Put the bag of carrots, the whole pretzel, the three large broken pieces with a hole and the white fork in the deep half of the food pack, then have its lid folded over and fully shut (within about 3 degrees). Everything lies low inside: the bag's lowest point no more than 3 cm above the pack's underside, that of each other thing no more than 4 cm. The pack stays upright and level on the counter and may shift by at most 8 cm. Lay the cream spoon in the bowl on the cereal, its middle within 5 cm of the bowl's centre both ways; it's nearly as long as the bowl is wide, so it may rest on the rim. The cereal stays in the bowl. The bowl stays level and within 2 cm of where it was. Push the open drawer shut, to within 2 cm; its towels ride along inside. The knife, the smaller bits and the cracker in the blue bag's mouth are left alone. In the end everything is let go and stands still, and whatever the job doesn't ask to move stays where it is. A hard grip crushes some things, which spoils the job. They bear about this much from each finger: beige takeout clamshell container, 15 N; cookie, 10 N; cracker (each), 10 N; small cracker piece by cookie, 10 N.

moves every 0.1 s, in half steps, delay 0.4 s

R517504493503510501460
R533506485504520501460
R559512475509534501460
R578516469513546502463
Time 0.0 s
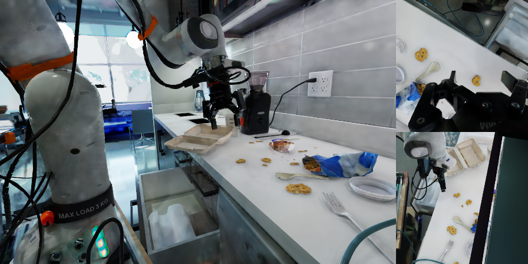C513 R523532402514597481427523565084e430418344

R590520467516552503472
R595522468516556503482
R572516481511540503492
R570516484511542503500
R575516485513546502500
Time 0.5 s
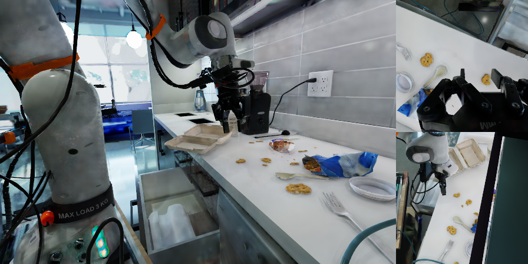C513 R530533397511598482438521576047e434418346

R560510489511536503500
R567512481513540502500
R575514478513544502500
R560512485511536501500
R569516480511540501500
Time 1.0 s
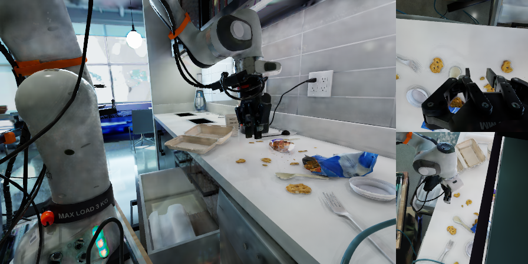C513 R543536391505599487461514591034e444418350

R574520481513544502500
R579526477515552501500
R582532474515554501500
R562528483511540503500
R549534489509526501500
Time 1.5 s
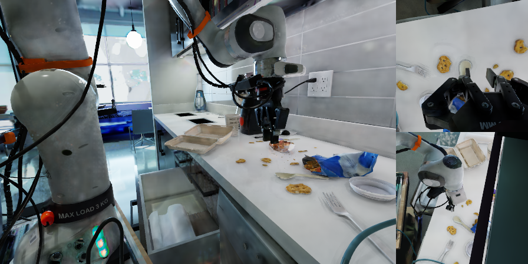C513 R554538387502600492483508598034e452420352

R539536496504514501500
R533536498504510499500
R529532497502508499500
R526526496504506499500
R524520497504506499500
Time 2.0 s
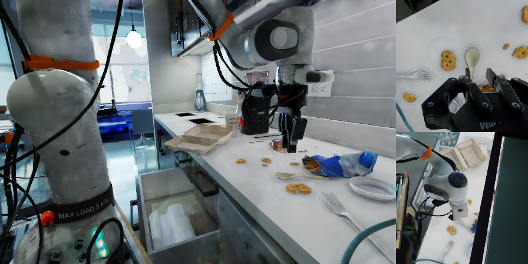C513 R564544382500600498507502600034e462423354

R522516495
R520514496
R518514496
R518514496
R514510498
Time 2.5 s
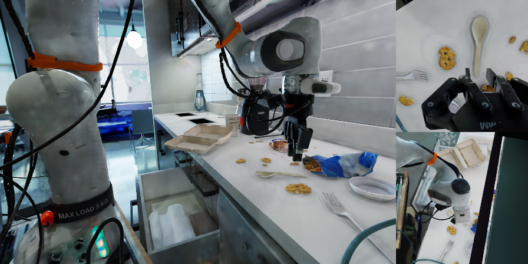C513 R568549381500600499510501599034e467425356

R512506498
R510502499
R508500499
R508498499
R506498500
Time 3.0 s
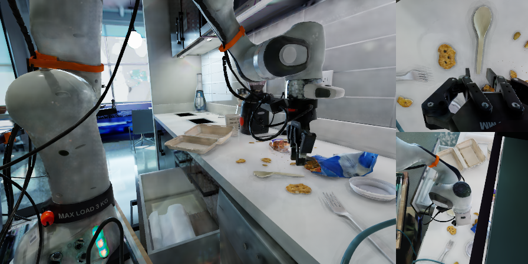C513 R570552380500600499511501599034e470426356

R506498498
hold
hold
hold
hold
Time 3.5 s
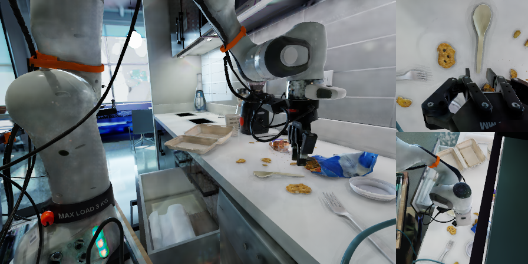C513 R571552380500600499512501599034e470426356

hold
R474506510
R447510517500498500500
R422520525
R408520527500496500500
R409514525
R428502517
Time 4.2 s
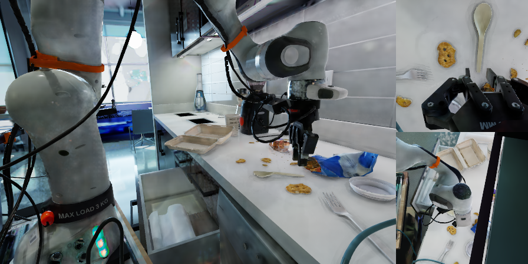C513 R571553380500600500511500599034e470426356

R450506507
R465512501
R475518500
R479514500
R482516502
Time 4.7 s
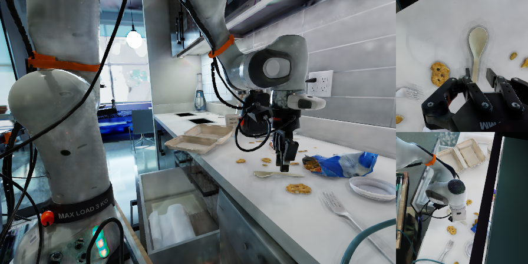C513 R560558385499600500508500600034e467425357

R487516504
R487518504
R489520504
R489522506
R489522506
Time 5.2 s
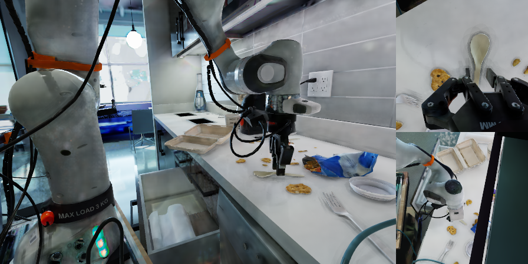C513 R558561384500600500508500600034e467425357

R489516506
R487510506
R487510506
R487510506
R487510506
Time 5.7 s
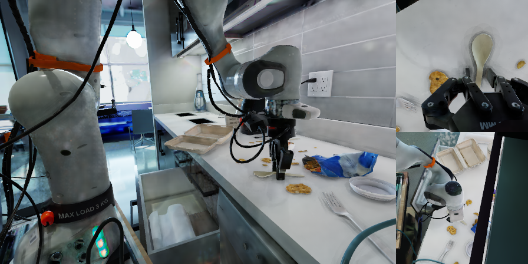C513 R558564384500600500508500600034e469426357

R487510506
R487510506
R487510504
R487510504
R487510504
R487510504
R487510504
R487510504
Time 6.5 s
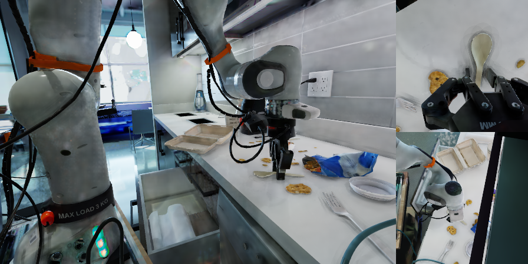C513 R558564384500600500509500600034e469426357

R487502504
R487496504
R487496504
R487496504
R486496502
R486496502
R486496502499502503466
R488496502499500503466
R487496500499500503469
R488492495499500503479
R488490495499500503488
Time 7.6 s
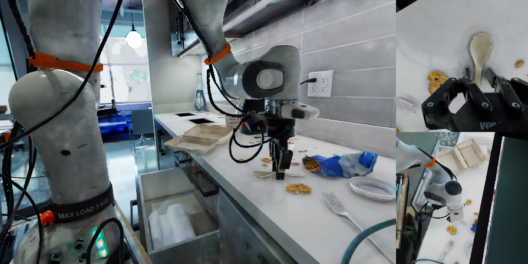C513 R558564385500600500509500600033e468426357

R488488495499500503489
R490488495499500503489
R492488494
R494488494
R494488494
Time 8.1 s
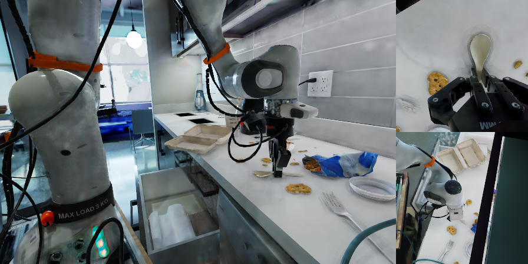C513 R558563385500600501509499600011e468425357

R496490493
R498472494
R503458495
R503442497
R505432496
R507446496
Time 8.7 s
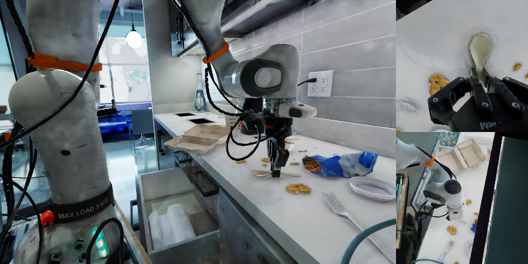C513 R556563385499600500509500600011e467425357

R511466494
R511486494
R513498494
R513504494
R513504494
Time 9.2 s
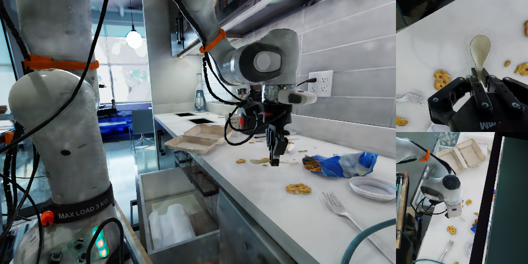C513 R555553385499600501510499600011e461422355

R513502494
R511502496
R510504499
R508504499
R504504501
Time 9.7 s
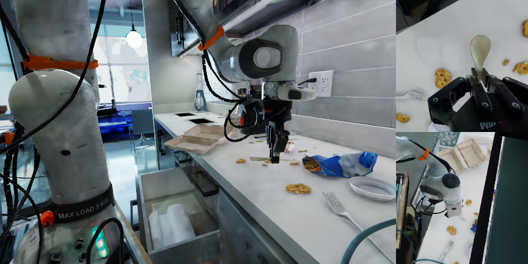C513 R555552385499600501509499600011e460422354

R503504501
hold
hold
hold
hold
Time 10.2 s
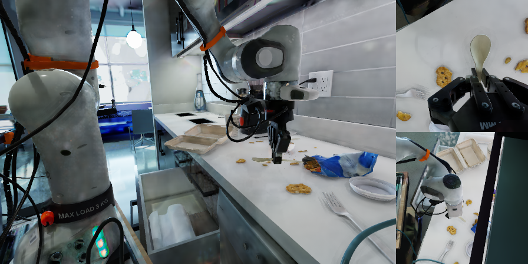C513 R556552384500600500509500600011e461422354

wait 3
R505476484499500498490
R513454467
R520440445501500496490
R526434429500498494490
R525436421502498493490
R527454412500496494490
R528468409500496494490
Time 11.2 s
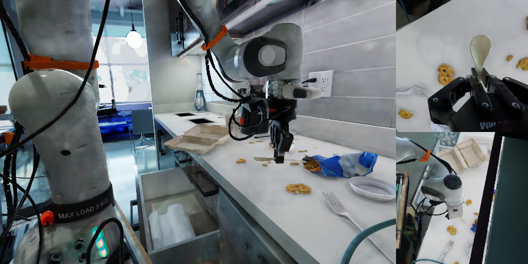C513 R558550382500600499510501599011e461422354

R529482407500496494490
R521490433501496496490
R523494434501494496490
R528496430501494496490
R537498419500494494490
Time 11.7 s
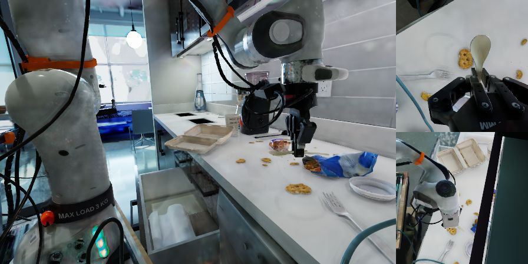C513 R564542367503600499511501599011e457421350

R532500435501496496490
R537504432500496494490
R541506430502496493490
R546506420502496493490
R541506437502496493490
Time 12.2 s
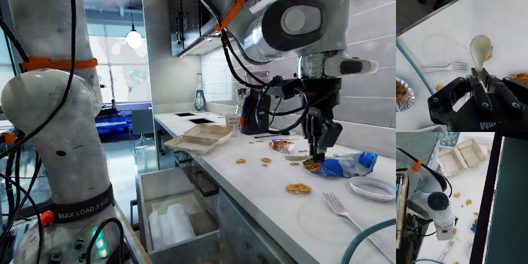C513 R568540353505600498511501599011e458421348

R543508436504496492490
R545508436504496492490
R549508424506498492490
R542508441504498492490
R545508436504498492490
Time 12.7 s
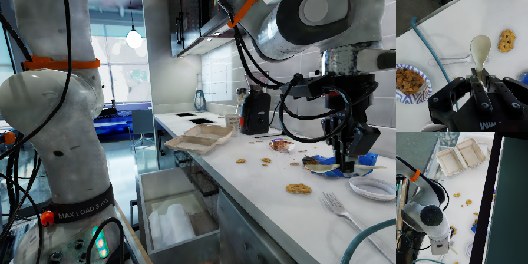C513 R573540339507600497510503599011e461422346

R548508432504498492490
R551506423505496490490
R543506438504498492490
R544508434504498492490
R547508430503498491490
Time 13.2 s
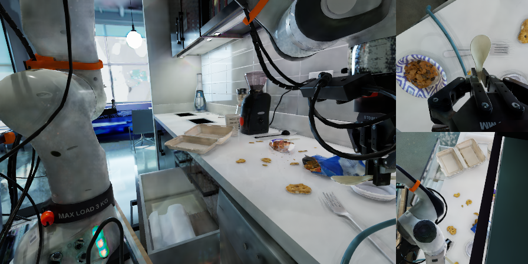C513 R578540326508600496511503599011e466424345

R552508420503496491490
R545508436504496492490
R545508431504496492490
R547510430504498492490
R549510424503498491490
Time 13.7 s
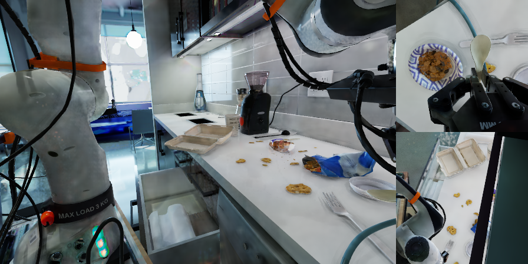C513 R584540313511599496511502599011e471426343

R543510436504498492490
R539518444505498494490
R534522454505496494490
R532524461505496496490
R527524466505496496490
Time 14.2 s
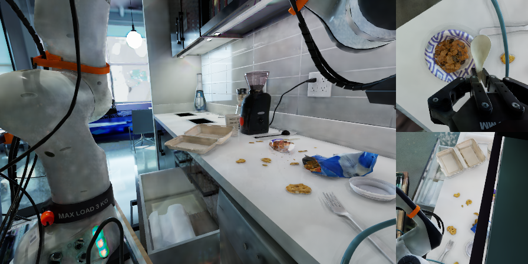C513 R590540300514599496511502599011e477429341

R524520471505498496490
R522518478505498496490
R519514481505498496490
R518514484505498496490
R518514484505496496490
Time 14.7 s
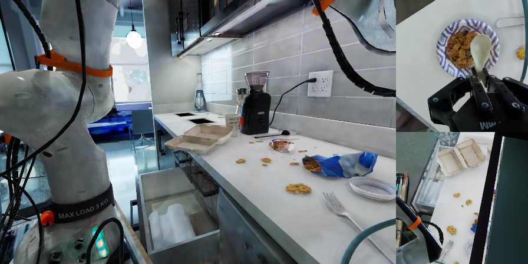C513 R594543291515599496510503599011e483433338

R516514484505496496490
R515512489507498496490
R513510494507498496490
R510508499507498496490
R509506501507498496490
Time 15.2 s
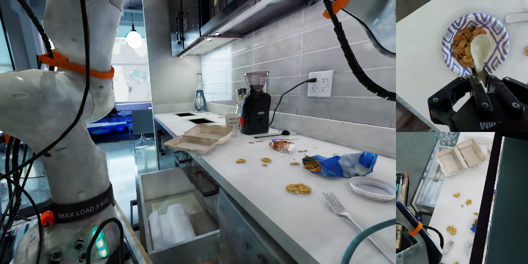C513 R595544288515599495510503599011e485435337

R507506502507498496490
R507504502505496496490
R506504500
R506504500
R504502501
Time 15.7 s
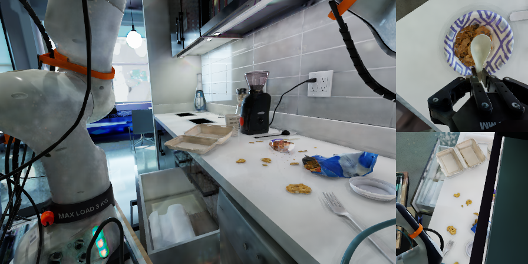C513 R596545286515599496511503599011e486436337

hold
hold
hold
hold
hold
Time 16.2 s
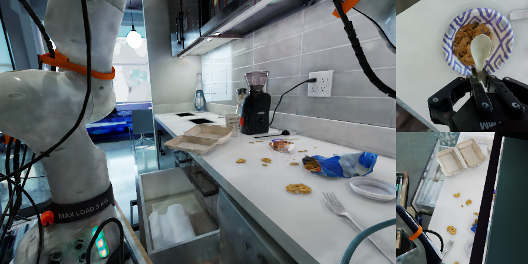C513 R597546286516599498509500600011e487437336

R492514501
R484524503
R478534505
R480528504
R480526504
R485520505
R485520505
R487518504
R489520504
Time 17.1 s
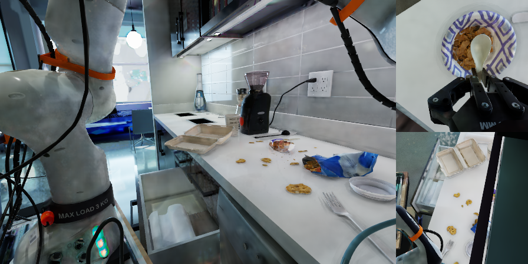C513 R596549287516599498509501600011e487437336

R490520503
R490520503
R492516502
R492510502
R492506502
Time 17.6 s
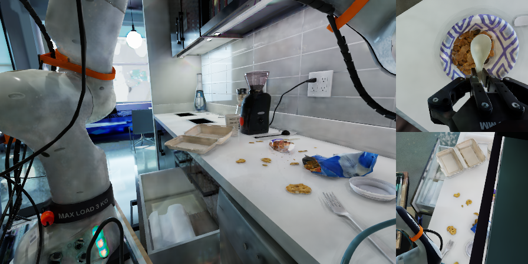C513 R594553287516599498509501600011e488437336

R492502502
R492502502502500499519
R492502502502500499519
R492502502500500500519
R494500502500500500510
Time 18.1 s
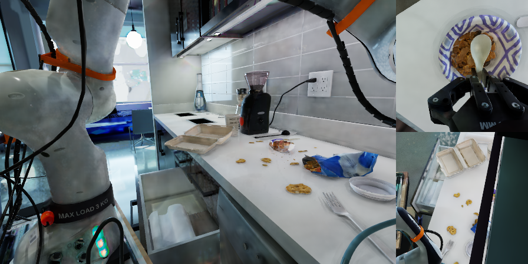C513 R594555287516599498509501600011e488438336

R497498503
R497496503
R499494503
R498494501
R498494501
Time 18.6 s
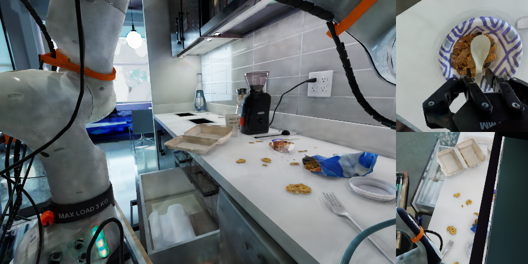C513 R594555287516599498509500600030e488438336

R496496501
R496498501
hold
hold
hold
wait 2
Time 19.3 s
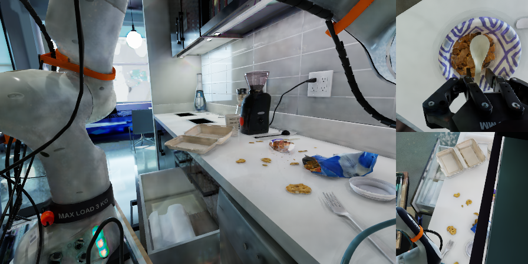C513 R593555287516599498509500600030e488437336

R501476502
R501452504500496500500
R499444511498480501525
R497446518497466503525
R495454523495454506522
R495464525494448508513
R496472527494446508500
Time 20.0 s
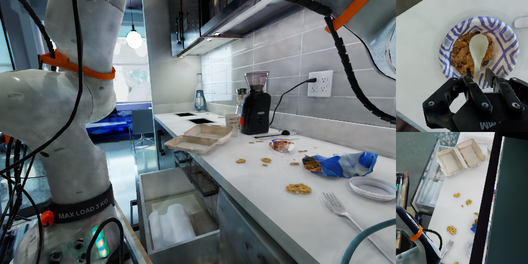C513 R594552287517598499508500600031e487436336

R496476528494446508500
R498482526494446506500
R499486523494446506500
R499492523492446507500
R498494521492446509500
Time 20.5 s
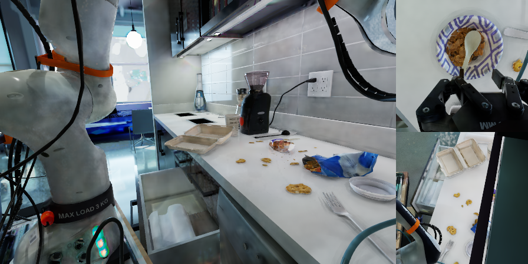C513 R593544293516599502479502598055e482433336

R499498523492446509500
R502498525494446506500
R502500527494446506500
R500500527494446506500
R500502527494446506500
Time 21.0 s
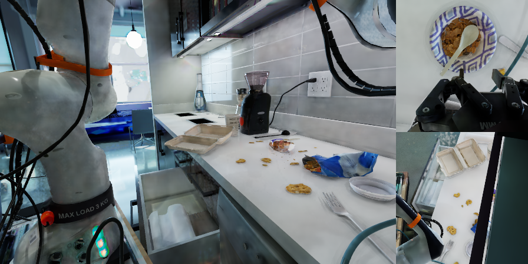C513 R593542300513599503447504584055e481432337

R501502529494446506500
R501502529492446507500
R501502529492446507500
R501502529492446507500
R500502527494446506500
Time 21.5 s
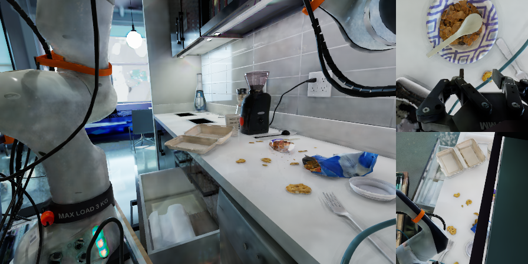C513 R593543308510599505421505561055e481432338

R502502527494448506500
R502502527494448506500
R502502527492446507500
R502502527492446507500
R503502524494450506500
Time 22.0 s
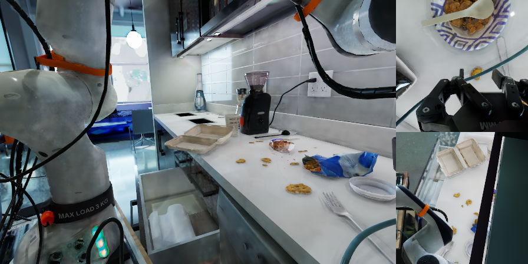C513 R593544316507600504405505529055e481432339

R504502520494456506500
R505502515494464506500
R506500505495476506500
R507500502495478506500
R507502502495478506500
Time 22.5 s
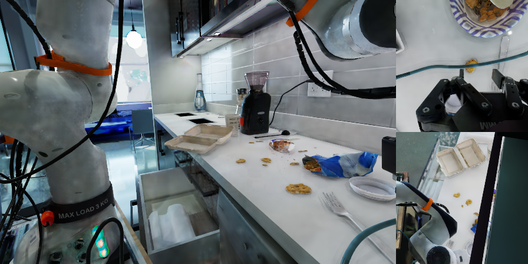C513 R592545324504600503400504496055e482432340

R508504504495476504500
R509504508495476504500
R509504503495482504500
R508504499495488504500
R508504493497494503500
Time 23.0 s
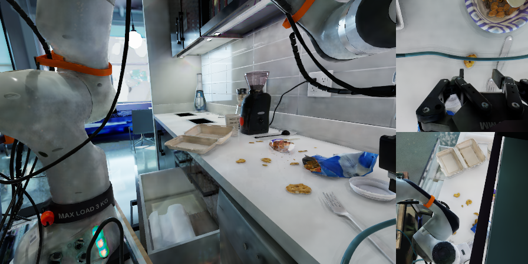C513 R592545327502600502402502478055e482432341

R508504491
R507504489
R507504489
R507504489
R508506491
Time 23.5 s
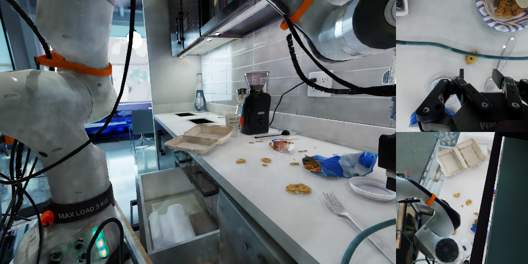C513 R592545329502600501405502469055e482432341

R508506493
R506506494
R503504497
hold
hold
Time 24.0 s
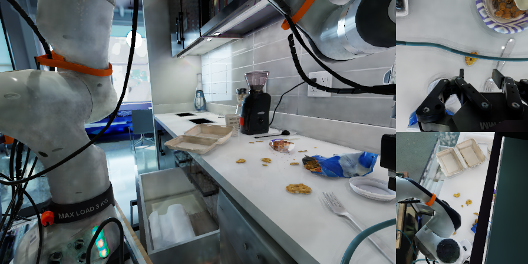C513 R592545329500600500405501468055e482433341

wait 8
R497504503491502499500
R497510503482504495500
R497520509468506491500
R496528514460508487500
R493534519455508485500
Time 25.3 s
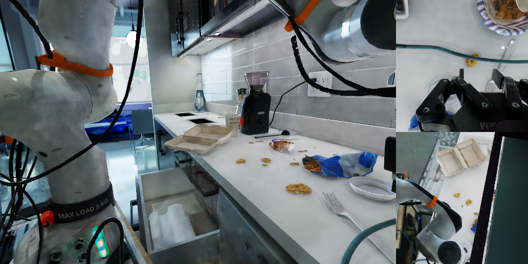C513 R593546328500600500405500469055e484434341

R493534519455508483500
R493532513461506483500
R495530506465506484500
R501538491479504488500
R507544481491502490500
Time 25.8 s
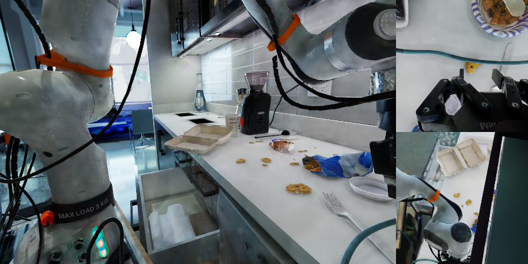C513 R593549329503597476404497473055e484434346

R510544480
R510542478
R510538484
R511534488
R511528494
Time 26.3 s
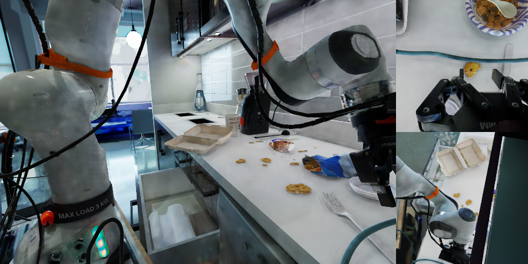C513 R592554328508591458403498477055e485434351

R510528497
R510528497
R510526499
R510528499
R509530501
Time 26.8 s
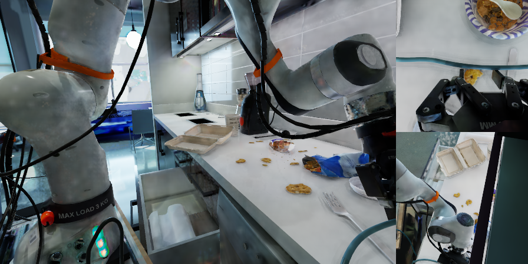C513 R593558325508590458403498478055e487436350

R509526501
R509522501
R509518501
R509514501
R507512502
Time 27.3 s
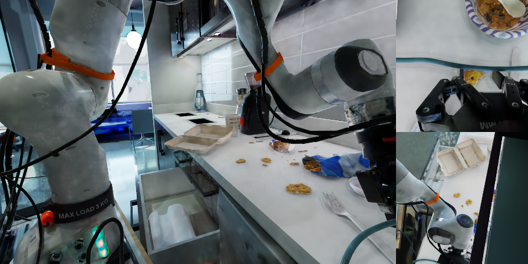C513 R593561324508590458403498478055e488437350

R504508501
R503504501
hold
hold
hold
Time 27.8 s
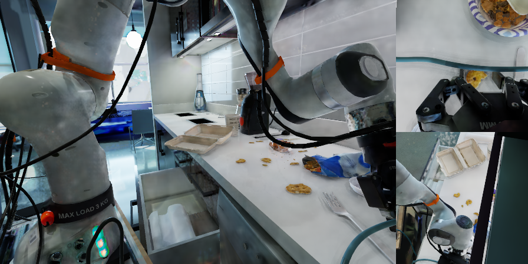C513 R594563324510590459403500477055e489438350

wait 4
R501496502501494502500
R501494502500488500500
R500494500500490500500
R497494499501492502500
R493496498501494502500
R494496500501494502500
R492496501501494502486
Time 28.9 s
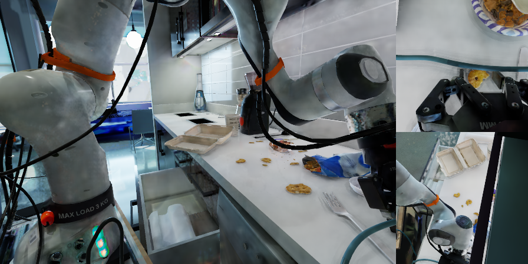C513 R595563325511590459403501475055e490438350

R492496501501496502486
R492496501501498502489
R492496501
R494500500
hold
